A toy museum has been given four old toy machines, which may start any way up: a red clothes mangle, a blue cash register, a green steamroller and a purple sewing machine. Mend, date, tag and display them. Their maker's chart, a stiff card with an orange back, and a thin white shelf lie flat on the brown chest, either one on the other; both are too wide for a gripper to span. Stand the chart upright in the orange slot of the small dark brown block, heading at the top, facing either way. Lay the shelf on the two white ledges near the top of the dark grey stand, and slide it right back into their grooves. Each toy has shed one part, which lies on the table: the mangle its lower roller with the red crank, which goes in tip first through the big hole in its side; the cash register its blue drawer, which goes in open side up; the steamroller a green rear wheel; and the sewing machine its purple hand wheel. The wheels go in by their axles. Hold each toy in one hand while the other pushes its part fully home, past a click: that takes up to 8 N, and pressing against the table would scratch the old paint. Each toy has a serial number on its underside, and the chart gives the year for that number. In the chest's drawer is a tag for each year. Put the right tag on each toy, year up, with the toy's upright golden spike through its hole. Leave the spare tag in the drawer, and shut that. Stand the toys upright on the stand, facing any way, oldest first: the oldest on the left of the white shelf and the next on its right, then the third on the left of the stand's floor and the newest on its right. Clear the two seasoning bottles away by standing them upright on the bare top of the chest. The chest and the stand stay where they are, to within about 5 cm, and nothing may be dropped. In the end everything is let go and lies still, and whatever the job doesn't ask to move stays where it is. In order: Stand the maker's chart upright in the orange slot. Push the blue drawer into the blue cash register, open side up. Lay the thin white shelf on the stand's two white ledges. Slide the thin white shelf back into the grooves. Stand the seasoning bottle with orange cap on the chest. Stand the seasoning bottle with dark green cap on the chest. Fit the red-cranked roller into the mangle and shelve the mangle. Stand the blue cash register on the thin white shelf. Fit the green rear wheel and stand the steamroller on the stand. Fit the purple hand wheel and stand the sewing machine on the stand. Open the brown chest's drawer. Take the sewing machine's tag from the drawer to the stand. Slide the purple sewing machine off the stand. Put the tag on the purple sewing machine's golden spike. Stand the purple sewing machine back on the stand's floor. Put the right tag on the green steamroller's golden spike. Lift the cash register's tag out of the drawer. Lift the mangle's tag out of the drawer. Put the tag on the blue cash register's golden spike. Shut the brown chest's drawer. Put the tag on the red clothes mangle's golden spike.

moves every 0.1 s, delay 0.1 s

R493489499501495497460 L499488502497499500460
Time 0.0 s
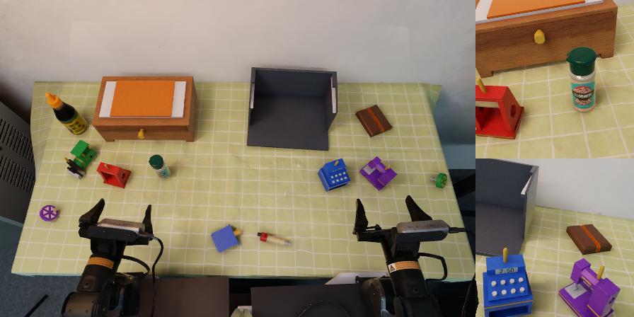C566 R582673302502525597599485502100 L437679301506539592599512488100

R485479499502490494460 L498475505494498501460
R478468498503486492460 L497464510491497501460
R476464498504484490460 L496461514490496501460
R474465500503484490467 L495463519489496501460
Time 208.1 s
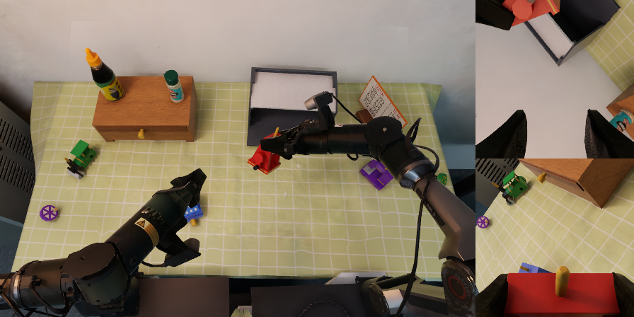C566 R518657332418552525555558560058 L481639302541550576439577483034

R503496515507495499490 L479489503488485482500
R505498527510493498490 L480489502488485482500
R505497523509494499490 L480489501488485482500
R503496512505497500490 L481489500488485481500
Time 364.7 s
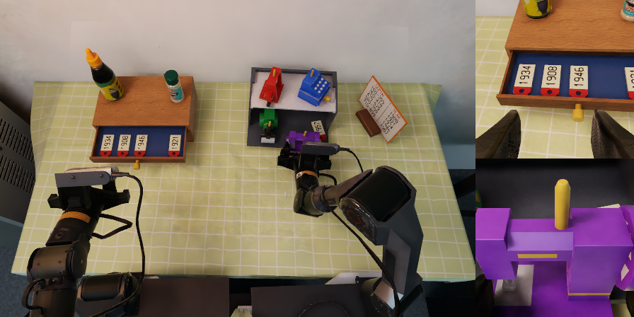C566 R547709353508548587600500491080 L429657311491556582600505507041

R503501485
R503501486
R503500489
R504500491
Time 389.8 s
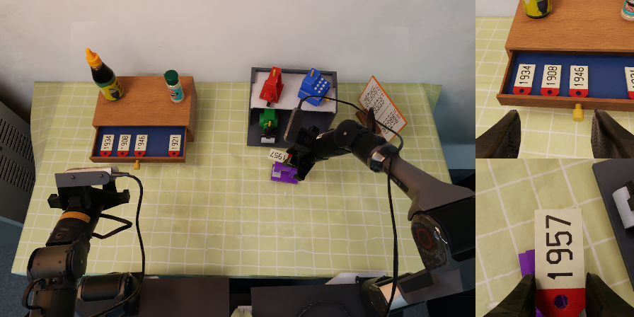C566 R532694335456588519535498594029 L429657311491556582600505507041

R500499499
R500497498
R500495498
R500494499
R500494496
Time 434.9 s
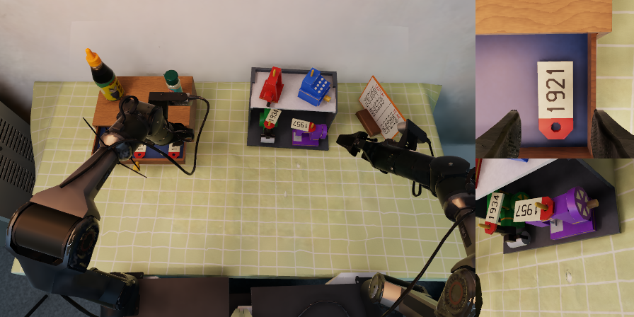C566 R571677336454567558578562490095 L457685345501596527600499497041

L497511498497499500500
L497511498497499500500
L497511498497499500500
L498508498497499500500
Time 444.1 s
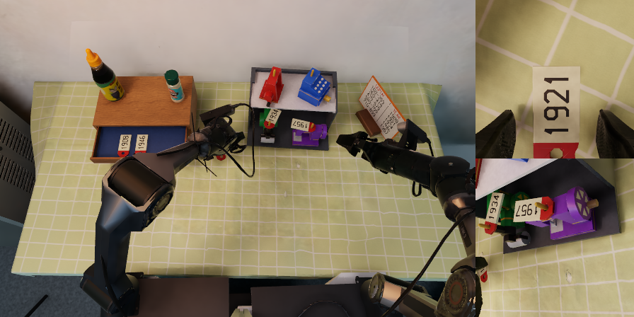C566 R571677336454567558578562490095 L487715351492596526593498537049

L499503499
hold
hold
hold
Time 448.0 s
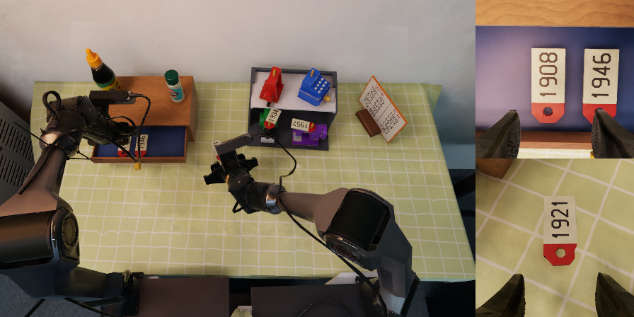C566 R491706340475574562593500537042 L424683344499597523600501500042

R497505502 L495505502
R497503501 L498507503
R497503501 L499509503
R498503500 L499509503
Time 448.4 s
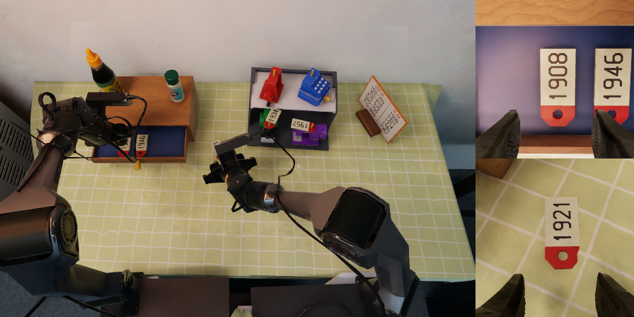C566 R490707341475574562593500537042 L422685344500597523600500499042

R498503500 L499509503
R498503500 L499507503
R499502500 L499504502
L500501502
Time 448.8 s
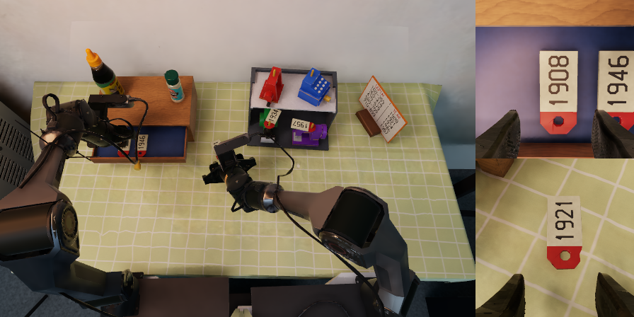C566 R490708341475574562593500538042 L422688345500597523600500499042

hold
hold
hold
hold
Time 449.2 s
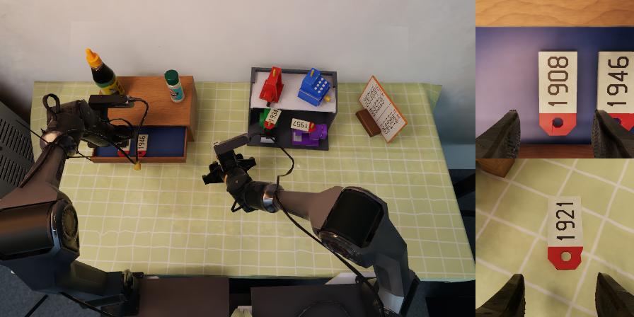C566 R490708341475574562592500538042 L422688345500597523600500500042

hold
hold
hold
hold
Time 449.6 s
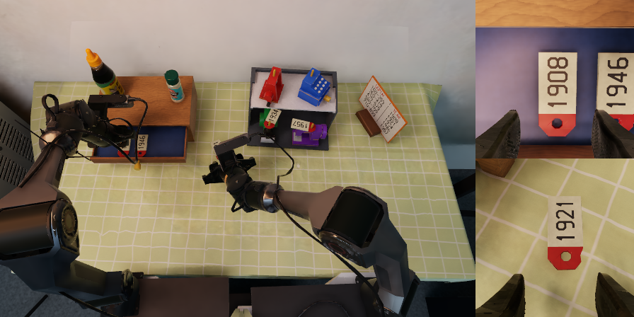C566 R490708341475574562593500538042 L422688345501597524600499500042

R499505507 L500510503
R498510513 L501521506500501501500
R498508512 L501519504
R497508511 L502520503
R496508511 L502519503
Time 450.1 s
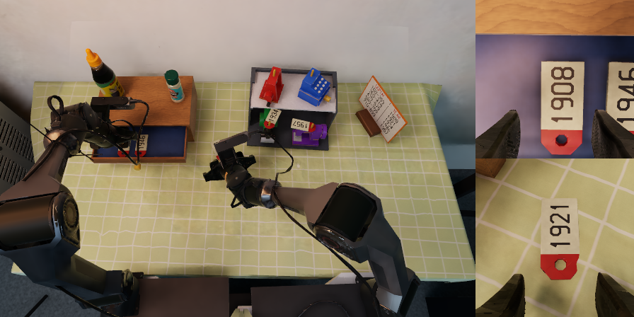C566 R490711344475575562593500538042 L421693347500597524600500501042

R495509511 L503520503
R497506508 L504515501
R497505506 L504511500
R496505506 L504509500
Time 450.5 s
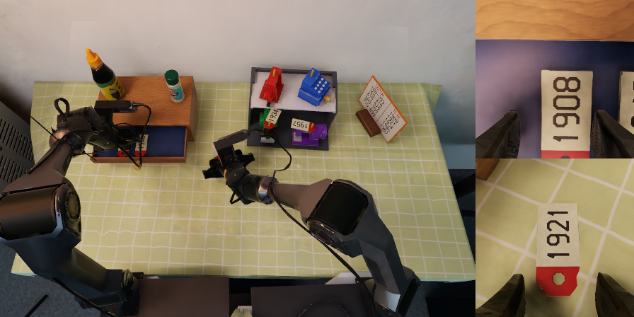C566 R489714347475575562593500538042 L421698348500597524600500501042

R496506506 L504510499
R496506506 L504509499
R497504504 L504509498
R498504503 L504509497
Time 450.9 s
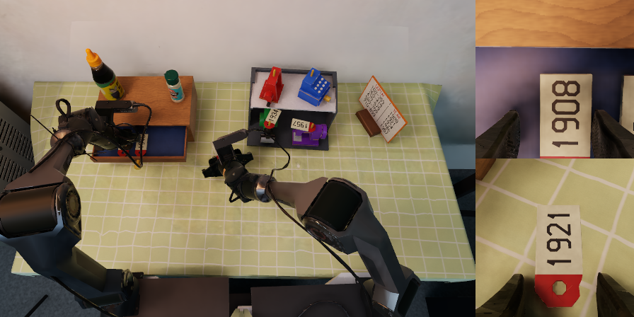C566 R488716348475575562592500538042 L421699349500597526600500501042

R498506503 L504509495
R499507502 L504509495
R500507500 L504509495498501499460
R501506499 L504509494497501499460
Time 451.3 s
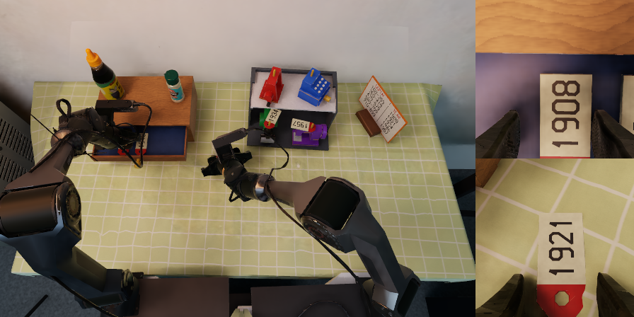C566 R487716349474574563592500538042 L421699350500596527600500500036

R501506499 L503509493497501500471
R501507498 L502508492496500499471
R501507498 L502509492496500499471
R501506498499500500460 L502508493497501500490
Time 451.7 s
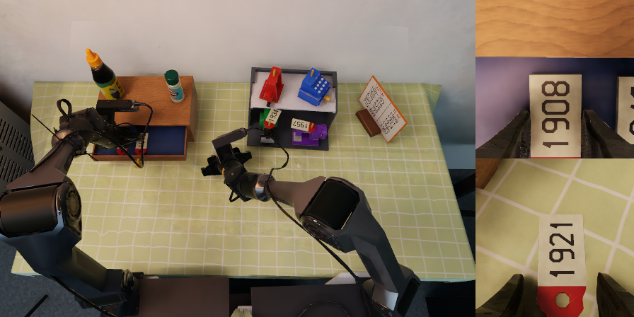C566 R487716350474573563592500538042 L422699350500596527600500500029

R501506498500500500460 L502508492496500500490
R500505497499500500471 L502509492496500499490
R501506496499499499471 L502508493496500499490
R501505496499499499471 L502508492496501500490
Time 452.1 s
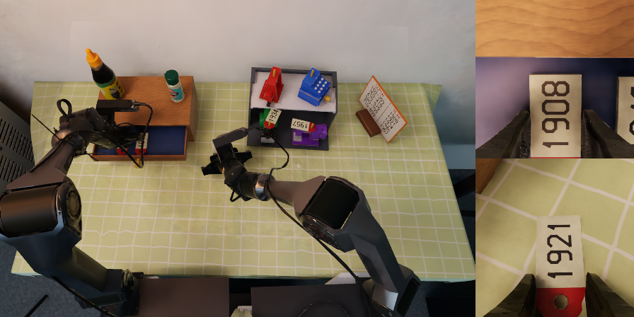C566 R487716350474573563593501537029 L422699350500596527600500500029

R501506496 L502508492496500500490
R501505497 L502508493496500499490
R502505497 L502509492496501499490
R502505497 L502509492496501500490
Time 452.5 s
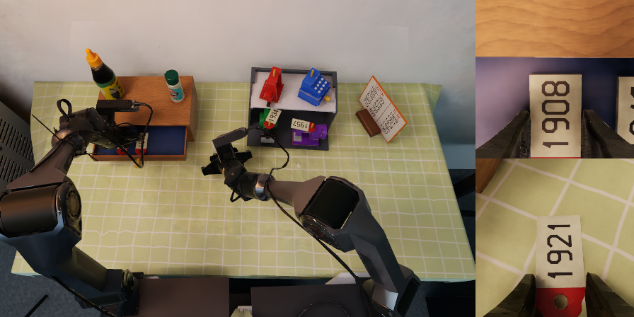C566 R487716350474573563593500538029 L422699350500596527600500500029

R502505497 L502508492496500500490
R501505497 L502508492496500499490
R501505497 L502509492496501499490
R502505497 L502508493497501500490
R502494497 L502498492496500499490
R502482497 L502487492496500499490
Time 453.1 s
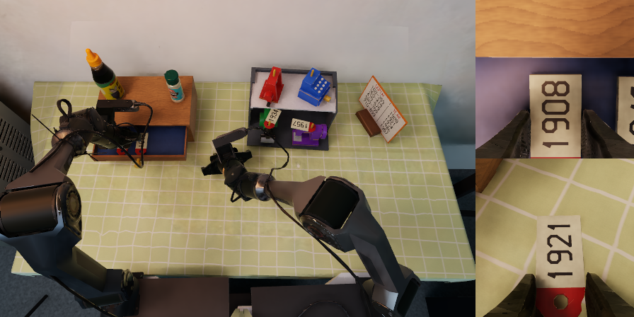C566 R487716350474573563592500538029 L422699350500596528600500500029

R499470496502498497490 L510478492496498499490
R496457497505496497490 L517469494497497499490
R491446498511494495490 L526466499500494499490
R489437499515492494490 L532465502502492499490
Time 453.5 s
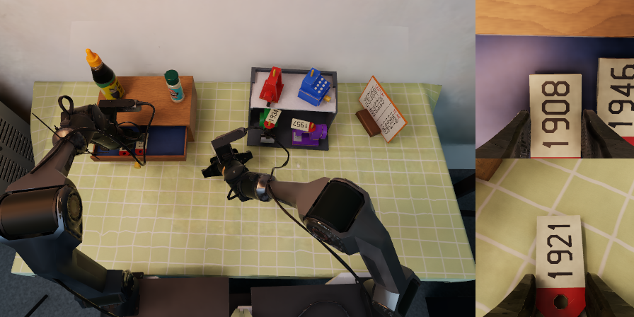C566 R488713347475575561591496542029 L425696347501598521600498502029

R489435500518492493490 L534469501502490499490
R489433501519493494490 L534472500503490500490
R494432504518497495490 L531473499503490500490
R498431507518500496490 L529474499504490500490
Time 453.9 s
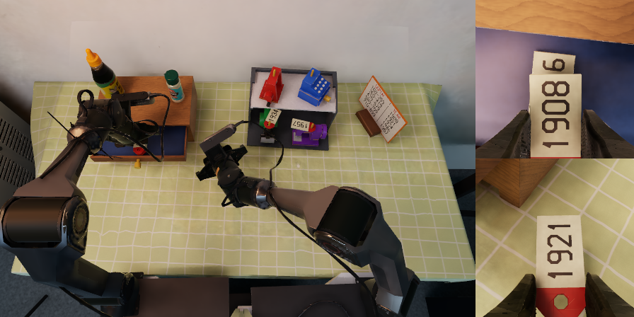C566 R484700345475569568585481550029 L437690347500598521599497511029

R509434514514506499490 L525475499504491499490
R518438519511511502490 L523475499504491499490
R526443521507516505490 L522476499505492499490
R531446522505519506490 L521476498505492500490
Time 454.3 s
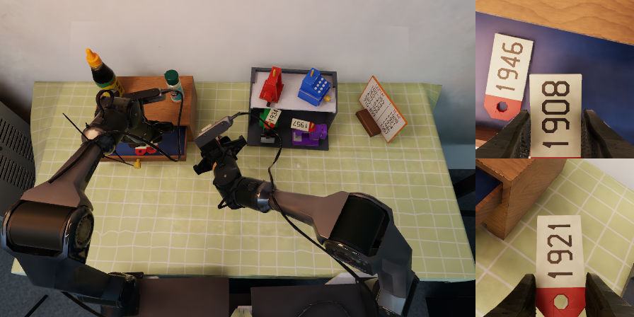C566 R486687347481562576585472544029 L446687345499598521598496521029

R536449521503520507490 L521476498505492500490
R538450519502521507490 L521475497505492499490
R539452516502521507490 L523474496506491498490
R540453513501521507490 L524473495506490498490
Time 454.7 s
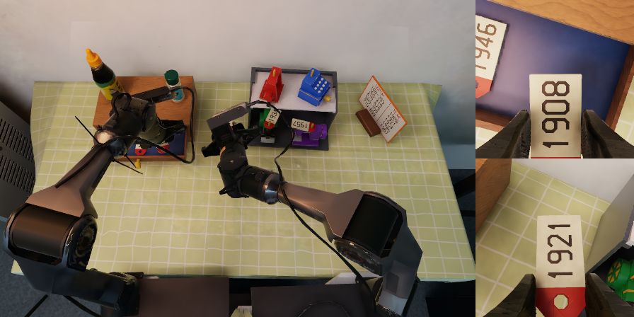C566 R496678353494561579593476526029 L453683344498597523596496529029

R541454509500520507490 L527472493507489498490
R542456506499520508490 L529471492507488497490
R541458503498520508490 L532472493508487497490
R540460500497519507490 L533474494508487496490
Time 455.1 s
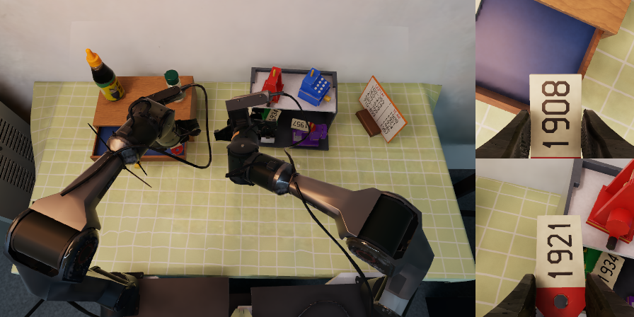C566 R508671355507563577598481507029 L463679341497596526592492539029

R537463499496517507490 L531486501506490498490
R535466498496516507490 L529498508504494499490
R531469498497514507490 L523511515501498501490
R528471498498513506490 L519520518500501502490
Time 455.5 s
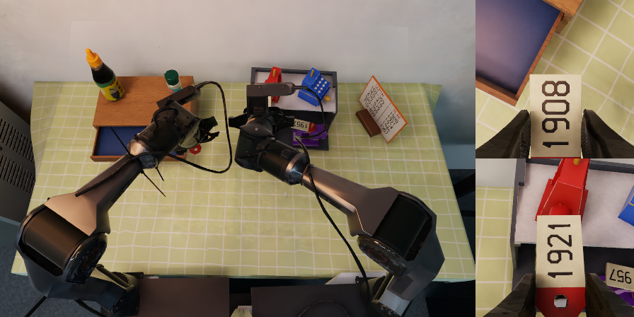C566 R519665355517569571598486490029 L473679340496596529588490547029

R526473501499511506490 L517523520500503502490
R525475505500510506490 L518523521500504501490
R526476509501511507490 L518523520500504501490
R527477511501511507490 L517524519501505501490
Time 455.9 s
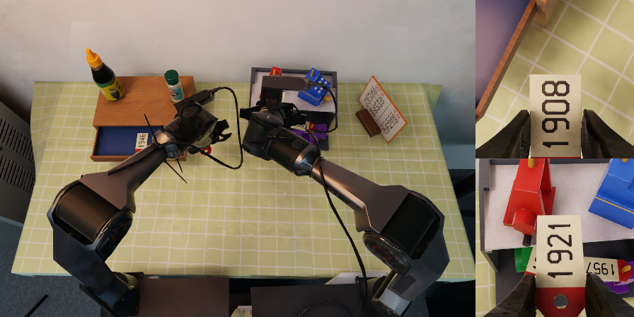C566 R526663356522572566597489479029 L478690345493597525589495545029

R530478516501512507490 L517525517501505501490
R530481518502512507490 L516523516501505501490
R523483514502509505490 L512513514501504501490
R520486512502507504490 L510509512502504501490
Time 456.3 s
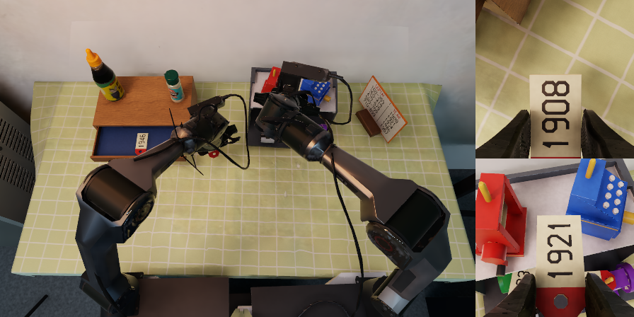C566 R534661361525574563594495468029 L482702348492597521591498542029

R517487512502506504490 L509507511502503500490
R517487513503506505490 L509507510502503500490
R515487512503505504490 L508505510502503500490
R510486508503504504490 L507500509503502500490
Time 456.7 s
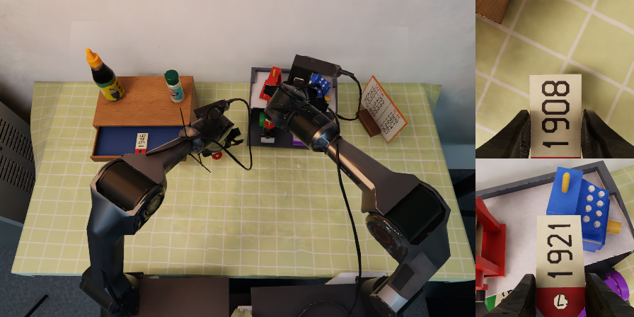C566 R540662365528575560592496461029 L484708349491598519592500540029

R506486508503502503490 L506497508504502499490
R504486508503501503490 L506497507504501499490
R504487509503501503490 L505498507503501499490
R504487509503500502490 L503500505
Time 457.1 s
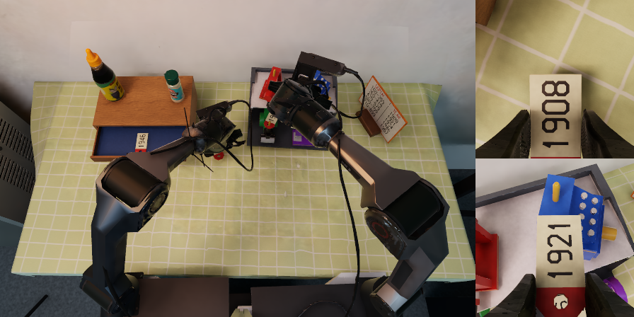C566 R542663367529575559591497459029 L485711350492598520592500538029

R504487509503500502490 L503501505
R504487508503500502490 L503499505
R502486505504500502490 L502497504
R501484503504500502490 L501495504
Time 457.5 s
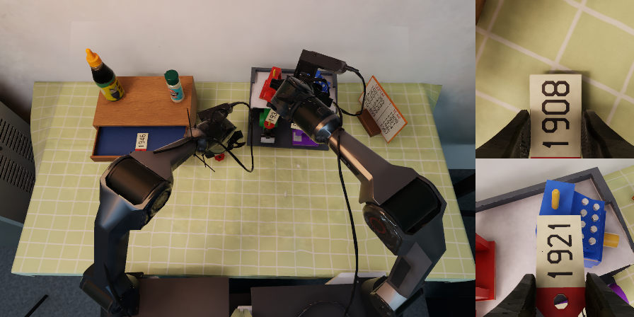C566 R543664369529575559591497459029 L485713350492598520592500538029

R501484502503500502490 L501494503
R502484502503500502490 L501493503
R502484502503500502490 L501493503
R502486501503500501490 L501493503
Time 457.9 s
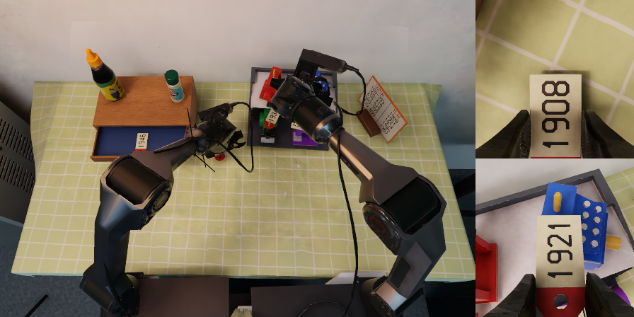C566 R543664370529575560591498459029 L486713351492598520592500538029

R501488500 L501494502
R501490500 L501494502
R501494500 L501495502
R501497499 L501495502
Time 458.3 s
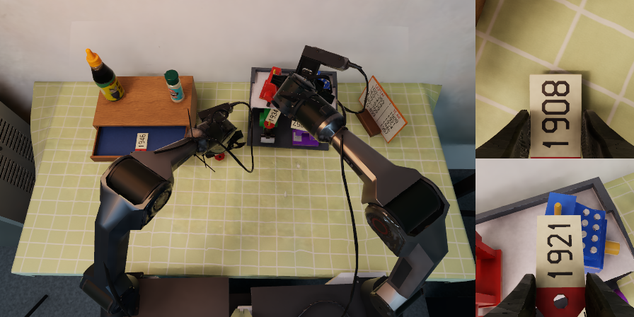C566 R543661370528574561591500459029 L485713351491597521593500538029

L501496501
L501496501
L501498501
hold
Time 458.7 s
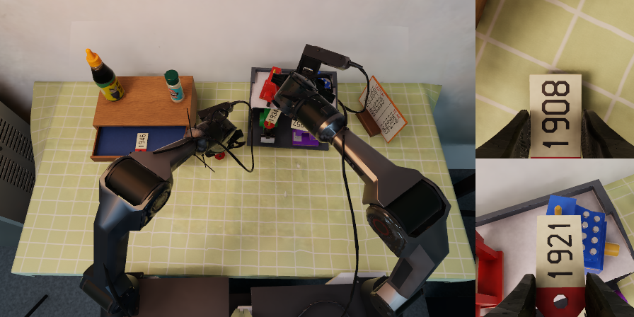C566 R544660370527574562591501459029 L486712351492597522593499538029

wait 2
L500503501503500501490
L500506501505500502490
L500509501506500503490
L499510500505501503490
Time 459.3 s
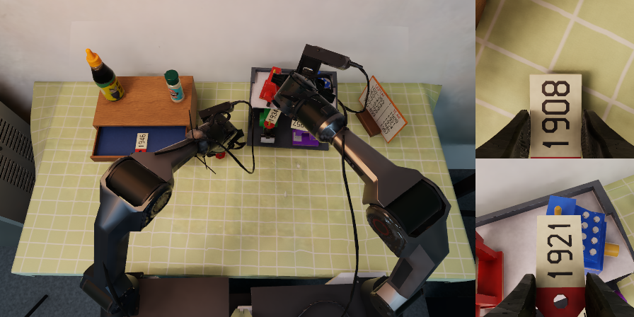C566 R544660370527574562591500459029 L486712352491596525592499538029

L499511499503501502490
L498513498
L498512497
L498511497
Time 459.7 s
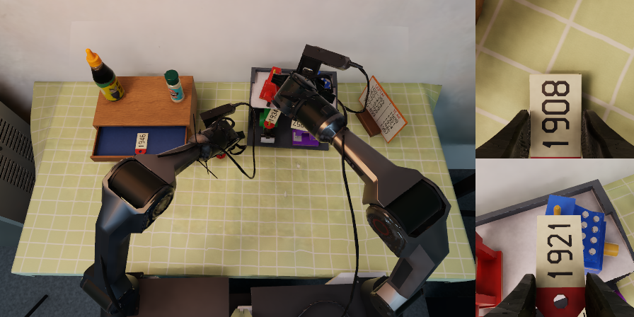C566 R544661370528574562591500459029 L486713353490595530593498537029

L498510496
L498510496
L498510496498500501522
L498510496498500501522
L498508497498500501518
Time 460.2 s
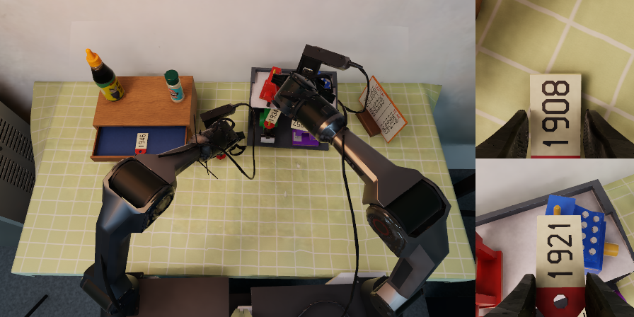C566 R544661370528574562591500459029 L486714352489595530593498537040

L498505498
L499503499
hold
hold
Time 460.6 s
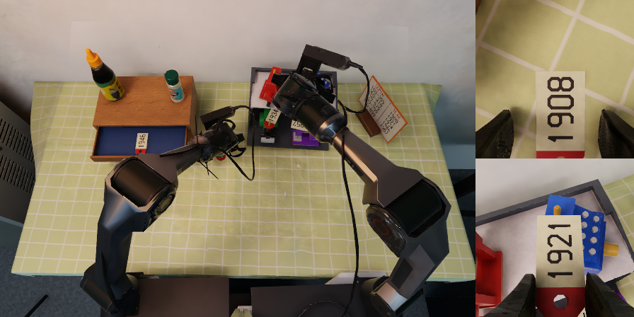C566 R544661370528574562591500459029 L486716352489595529593500537050

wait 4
R503500509
R506500517
R509501523
R510504525
R508506525
R505506524
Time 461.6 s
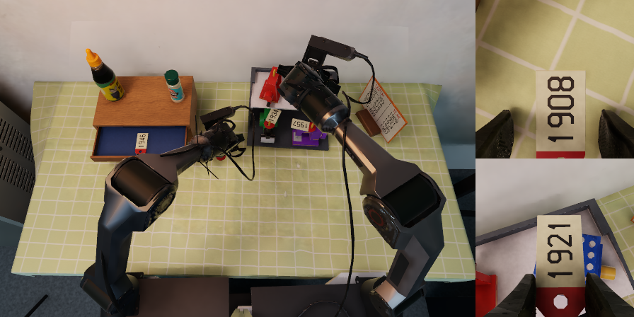C566 R548659376529573562591499458029 L486716352489595529593500537050

R503505519
R502506516
R501506514
R500506514
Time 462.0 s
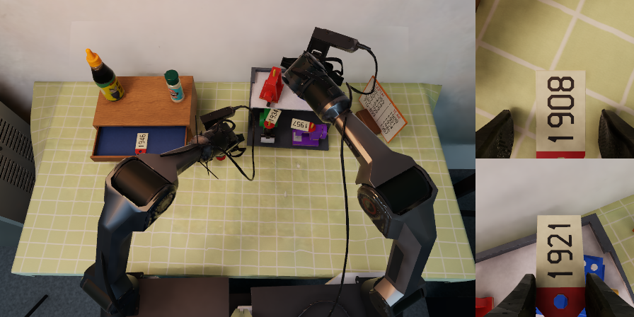C566 R550660381529573561591499458029 L486716352489595529593500537050

R500505513
R499505512
R499505511
R499506511
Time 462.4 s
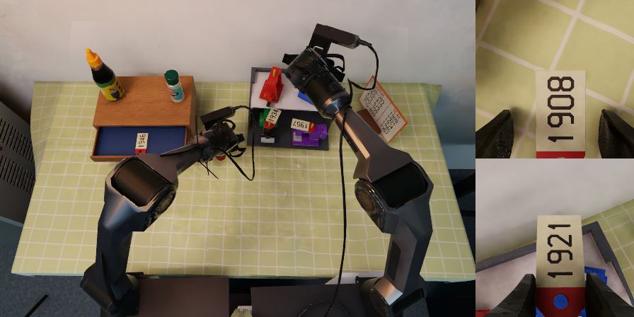C566 R551661384529574561591499458029 L486716352489595529593500537050

R499506510
R498505508
R497504506
R497504505
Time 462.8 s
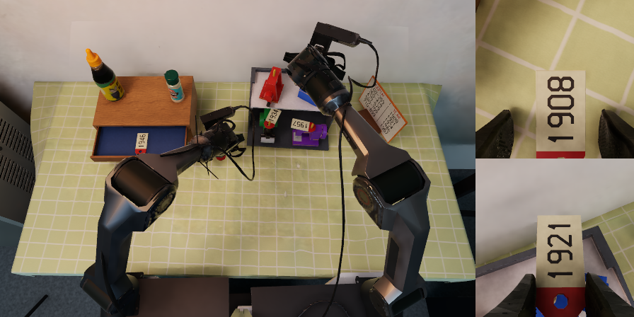C566 R552662386530574561591499458029 L486716352489595529593500537050

R497504504
R497504504
R497503503
R498502502
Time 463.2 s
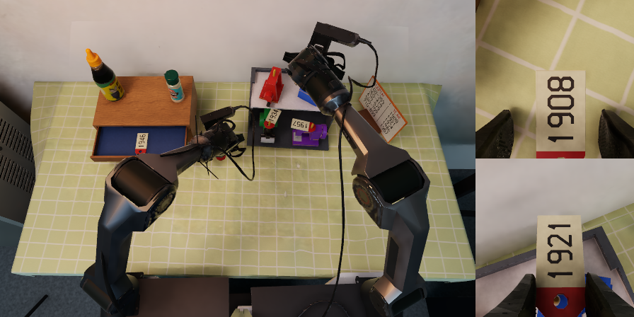C566 R551662386528574561591499458029 L486716352489595529593500537050

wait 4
R500501500
R500502501
R500504501
R501505500
